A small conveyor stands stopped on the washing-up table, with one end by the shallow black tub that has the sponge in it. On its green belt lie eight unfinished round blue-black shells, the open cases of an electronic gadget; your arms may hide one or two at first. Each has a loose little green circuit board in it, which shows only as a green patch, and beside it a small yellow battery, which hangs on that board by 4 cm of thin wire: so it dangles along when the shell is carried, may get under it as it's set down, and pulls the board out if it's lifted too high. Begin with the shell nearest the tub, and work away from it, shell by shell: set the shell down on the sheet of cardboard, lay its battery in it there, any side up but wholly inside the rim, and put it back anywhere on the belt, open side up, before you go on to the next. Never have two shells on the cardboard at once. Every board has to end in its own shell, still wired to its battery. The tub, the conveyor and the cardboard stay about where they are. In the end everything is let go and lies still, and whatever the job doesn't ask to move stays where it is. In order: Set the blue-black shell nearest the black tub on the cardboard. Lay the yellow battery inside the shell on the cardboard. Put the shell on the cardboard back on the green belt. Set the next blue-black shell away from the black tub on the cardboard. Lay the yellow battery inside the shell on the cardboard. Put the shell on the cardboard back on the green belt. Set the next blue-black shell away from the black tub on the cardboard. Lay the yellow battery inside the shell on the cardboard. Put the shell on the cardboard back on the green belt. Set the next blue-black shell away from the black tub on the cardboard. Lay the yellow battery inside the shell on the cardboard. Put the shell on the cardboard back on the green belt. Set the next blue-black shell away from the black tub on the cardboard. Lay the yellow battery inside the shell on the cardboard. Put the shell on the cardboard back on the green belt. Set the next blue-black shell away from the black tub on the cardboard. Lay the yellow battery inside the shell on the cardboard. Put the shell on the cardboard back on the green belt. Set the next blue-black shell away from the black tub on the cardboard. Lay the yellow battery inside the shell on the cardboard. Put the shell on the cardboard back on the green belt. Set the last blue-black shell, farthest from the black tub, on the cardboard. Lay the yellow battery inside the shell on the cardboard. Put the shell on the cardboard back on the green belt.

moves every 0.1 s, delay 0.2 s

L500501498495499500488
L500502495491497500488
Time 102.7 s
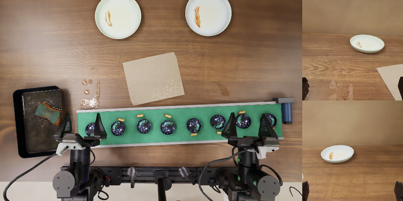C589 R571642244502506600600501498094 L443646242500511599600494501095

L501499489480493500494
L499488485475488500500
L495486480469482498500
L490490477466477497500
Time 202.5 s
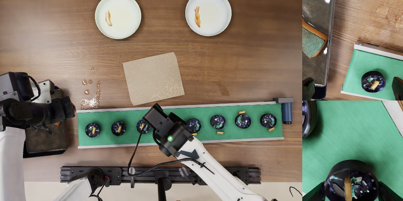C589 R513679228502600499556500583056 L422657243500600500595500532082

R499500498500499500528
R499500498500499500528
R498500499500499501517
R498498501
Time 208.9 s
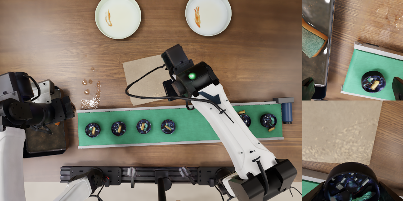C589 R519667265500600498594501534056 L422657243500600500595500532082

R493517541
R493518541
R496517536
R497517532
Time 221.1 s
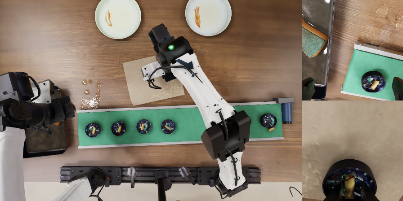C589 R511683283502600499461502592021 L422657243500600500595500532082

R500499502
R498485505502500501500
R497472506503500502500
R497467508505501503505
R498468508505501503505
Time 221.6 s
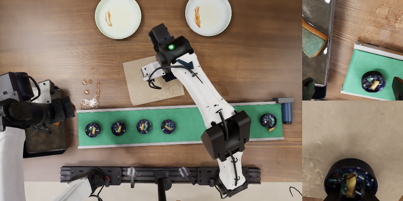C589 R511682283502600499461502592021 L422657243500600500595500532082

R500473505504501502540
R501478504504501502540
R503490503503501502538
R505499502502501501520
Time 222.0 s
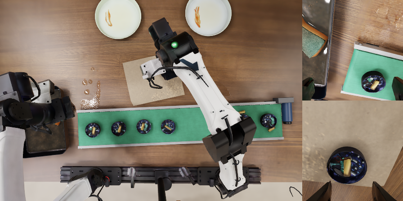C589 R511674284500600502461498592054 L422657243500600500595500532082

R505512499499501500509
R505522497
R505527497497501498500
R505530496496501498500
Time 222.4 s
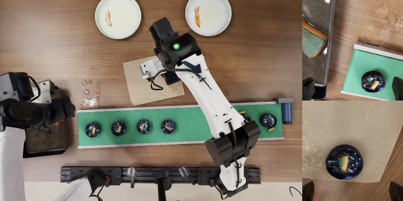C589 R511673285499600505461495592083 L422657243500600500595500532082

R504531495495500497500
R504535492493500496500
R504532492493500496500
R505531493493500497500
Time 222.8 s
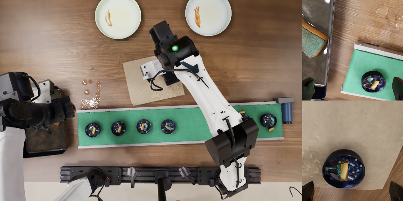C589 R511676285499600505461495592083 L422657243500600500595500532082

R505527494494500497500
R505524495495500497500
R505524495495500497500
R505524495495500497500
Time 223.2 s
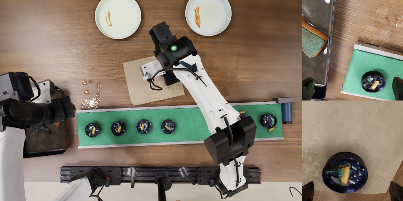C589 R511678284500600504461496592083 L422657243500600500595500532082

R505521494495500497500
R503512496497500499500
R501503500
hold
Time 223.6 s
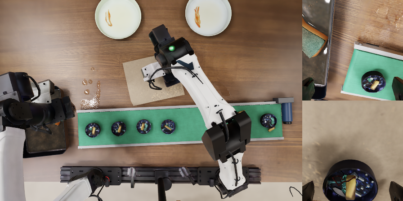C589 R512685282502600499461502592083 L422657243500600500595500532082

hold
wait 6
R499499500500500500464
R500499501500500500464
R500499501501500500483
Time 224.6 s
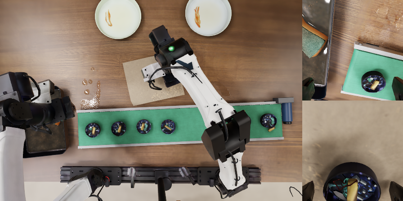C589 R512685282502600499461502592074 L422657243500600500595500532082

R500499501501500500492
R500499500500500500492
R500499499500501500492
R501482498502501501490
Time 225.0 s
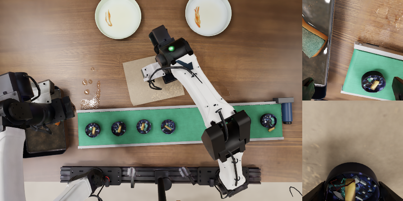C589 R511685283502600499461501592056 L422657243500600500595500532082

R502464496503501502490
R506452488504510502490
R508443483505519503490
R512449475505532503490
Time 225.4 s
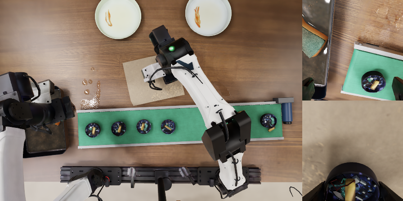C589 R512683281502600499461502592056 L422657243500600500595500532082

R515461469504540503490
R521479456501547503490
R525489449501551503490
R531494437500554502490
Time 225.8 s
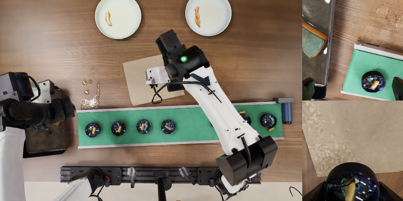C589 R518669271500600502493498600056 L422657243500600500595500532082

R533496431500555502490
R532497430500555502490
R530498432500555502490
R523504445501549502490
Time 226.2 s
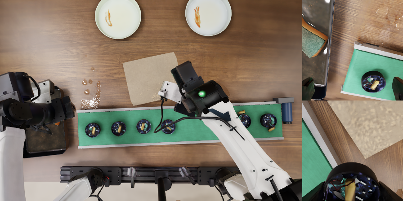C589 R528670251501600500537500593056 L422657243500600500595500532082

R518509456501543502490
R511520471500530500490
R507529480498520499490
R502525489498507499490
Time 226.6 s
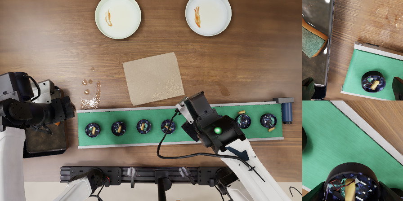C589 R537672233501600500574500567056 L422657243500600500595500532082

R502518492498498499490
R500509495499496499490
R500505496499497499490
R500503496
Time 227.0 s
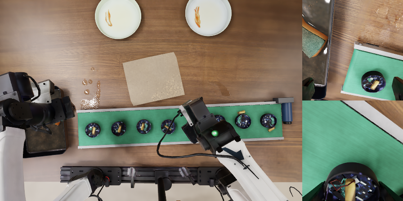C589 R538679231501600499580500560056 L422657243500600500595500532082

R500503496
R500503497
R500503497
R500502497
R500502498
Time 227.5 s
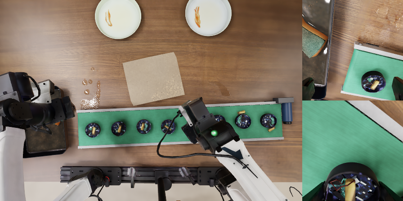C589 R538679230501600499579500561056 L422657243500600500595500532082

hold
hold
hold
R501500500500500500528
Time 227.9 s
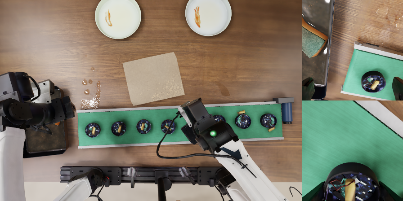C589 R538680230501600498579500562056 L422657243500600500595500532082

R501500500500500500528
R500500500500500500517
hold
hold
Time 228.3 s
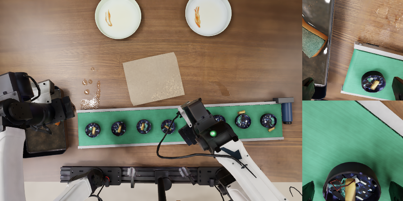C589 R538680229501600498579500562082 L422657243500600500595500532082

hold
R498485504503500501500
R496471508504500503500
R504457512505510503500
R509447518508520504500
R531461515506528503500
R550477512503533501500
